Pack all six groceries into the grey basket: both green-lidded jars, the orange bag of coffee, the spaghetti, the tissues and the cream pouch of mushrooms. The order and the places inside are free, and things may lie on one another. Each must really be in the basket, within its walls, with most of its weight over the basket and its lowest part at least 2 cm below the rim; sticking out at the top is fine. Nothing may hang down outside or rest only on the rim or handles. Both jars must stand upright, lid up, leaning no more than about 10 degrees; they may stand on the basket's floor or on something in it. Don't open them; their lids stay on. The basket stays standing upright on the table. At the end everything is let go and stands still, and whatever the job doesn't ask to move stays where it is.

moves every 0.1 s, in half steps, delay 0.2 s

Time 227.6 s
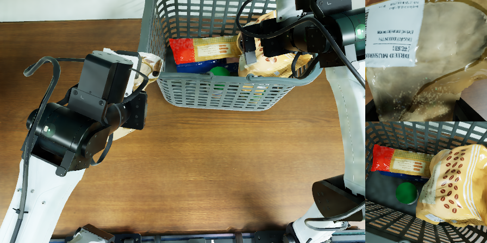C569 R543634348484579559597500526119 L472642318514580559599493485055

R542474436520500501500 L528474553506502500500
R542484433521500503500 L532474557506502500500
R545502428519498503500 L537474564507504501500
R529500446513498501500 L527484548
R525506447514496502500 L526490549503504503500
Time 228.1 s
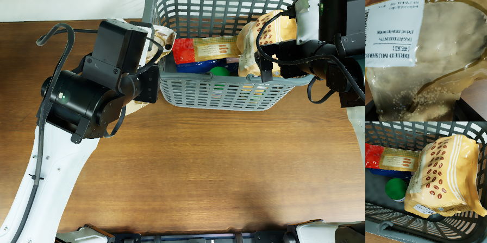C569 R551635340486574566597499522119 L478636328516577562598493483055

R523516449516496503500 L531486556506504502500
R531528434516498503500 L537488567507504501500
R519512448516496503500 L528498551
R515520452516496503500 L528506551503504503500
R514534457517496504500 L532506557506504502500
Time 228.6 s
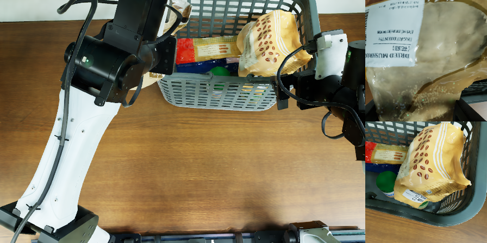C569 R560640328487565574598498520119 L486632343518574565598493481055

R516552448517496504500 L539510568506504502500
R509532460513494503500 L531514553
R499540470514492505500 L529526552
R497552482517492504500 L531530553503504503500
R497576476516492506500 L537538561
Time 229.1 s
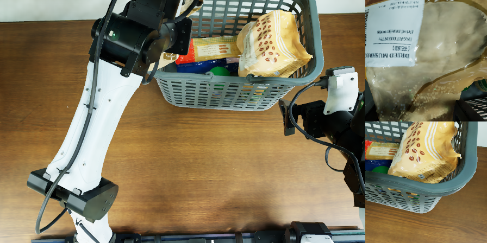C569 R565648320487557581598498518119 L493634354519573566598493479055

R493550481510492506500 L526536544
R488550487510490506500 L524546539496502505500
R486554495516490506500 L524548539
R487578494515490508500 L527560545496502505500
R488556492508492507500 L518552531495502506500
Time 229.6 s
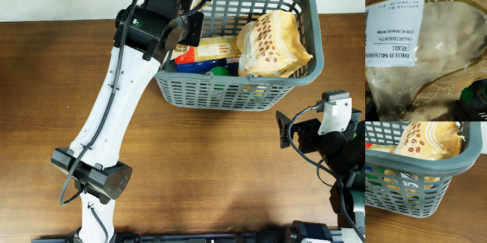C569 R566660317483544588598498520119 L499642364519573566597494478055

R487550494508490507500 L512566526491502508500
R484546497513490506500 L510568522489502506500
R484566494513490506500 L510578525489502506500
R485552492508492507500 L510572522489502506500
R487546491506492508500 L501584514484500510500
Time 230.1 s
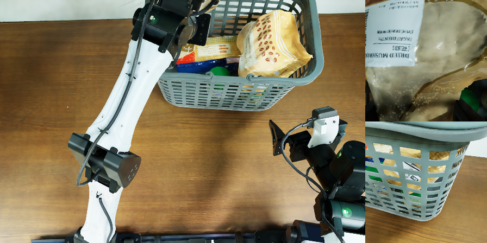C569 R565671318480535592597498522119 L503652370518575563597495478055

R487540494509494508500 L495592509481500510500
R487550491509494508500 L492600506478500513500
R487540491503494508500 L489584504481500510500
R490520494501496508500 L483588498481500510500
R493502496500496506500 L478584494481500510500
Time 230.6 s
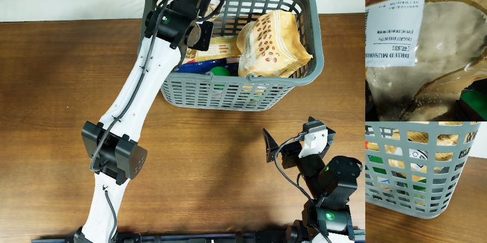C569 R564684317476526593597497526119 L505667373515581557598498478055

R494498498500498506500 L478580494482500511500
R494500498 L481566497485500508500
R494498498 L482566500489500506500
R494496498 L480564501490500505500
R496496499 L479556497490498505500
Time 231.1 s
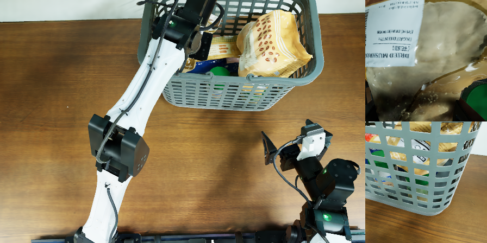C569 R563685316475526593596498526119 L504678372511586549597500478055

R496500499 L479538500493498505500
L480530501
L482530503
L479534500495498503500
L479532500495498503500
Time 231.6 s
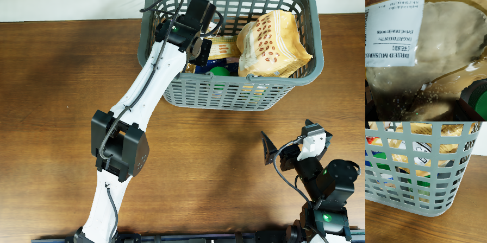C569 R563685316474525593596500527119 L504685372510588547597501477055

L479526500495498503500
L480518501
L480516501
L480516501
L480516501
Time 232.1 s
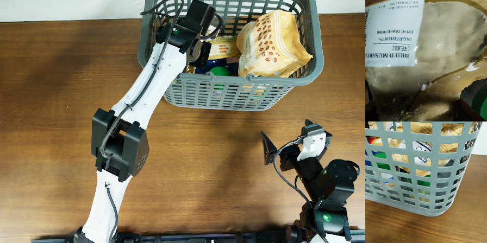C569 R563685316474525593596500527119 L503688372509588546597501477055

L480516501
L486514501
L493510499
L498506499
L500504497
hold
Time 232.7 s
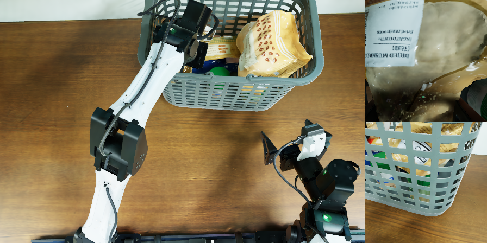C569 R563685316474525593596500527119 L501689372508589545598502478055

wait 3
L501502498500500500522
L501500498500500500522
L500500500500500500513
L502496501
L502496501
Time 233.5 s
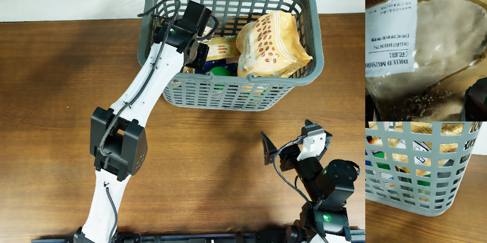C569 R563685316474525593596500527119 L501690372508589544598502478076

L502496501
L502496501
L502496501
L501462493
L502428483503502497500
L509386484511504494500
L516362485516506490500
L518338479525512487500
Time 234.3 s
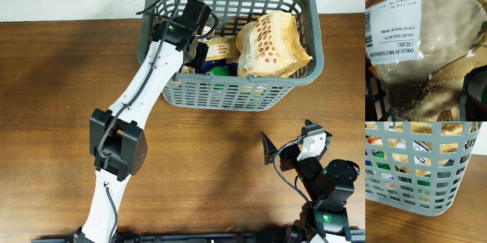C569 R563685316474525593596500527119 L500688370507590542598503478076

L525330471530518484500
L528334450530526484500
L528332437530530484500
L528342426532532485500
L527362420530534487500
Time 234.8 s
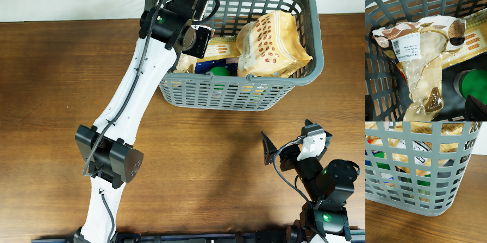C569 R563685316474525593596500527119 L501661366515583553596501472076

L525388423525532490540
L523402428521532492540
L519436450514524493522
L516464469508516497500
L514486481503510497500
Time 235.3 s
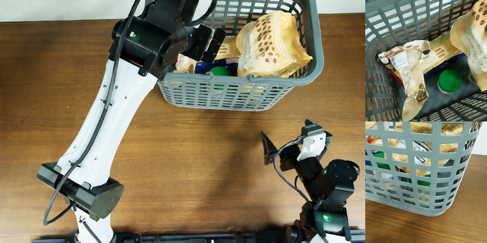C569 R563685316474525593596500527119 L504636354531570564590501456116

L513494485501508498500
L513490485501506496500
L510486485503506497500
L509486487503504497500
L504486490
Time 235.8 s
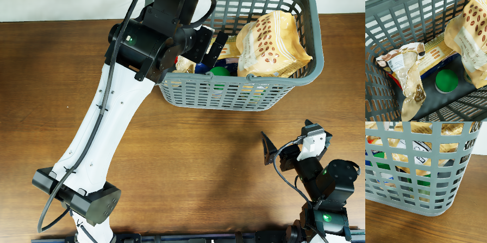C569 R563685316474525593596500527119 L505635353533570564588501453118

L500490494
hold
hold
hold
hold
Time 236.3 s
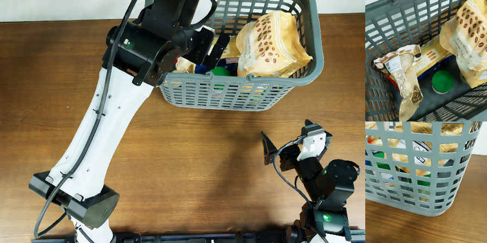C569 R563685316474525593596500527119 L506633351535568564587501451118

hold
hold
hold
hold
hold
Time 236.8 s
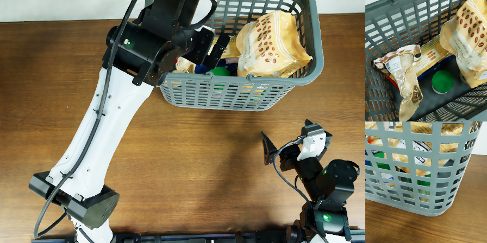C569 R563685316474525593596500527119 L506633351535568564587501451118

hold
hold
hold
hold
hold
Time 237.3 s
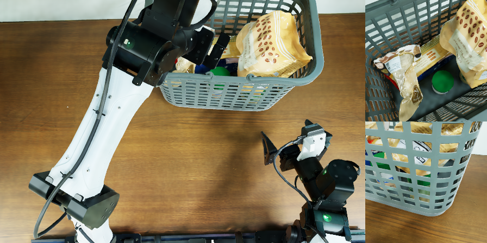C569 R563685316474525593596500527119 L506633351535568564587501451118

done
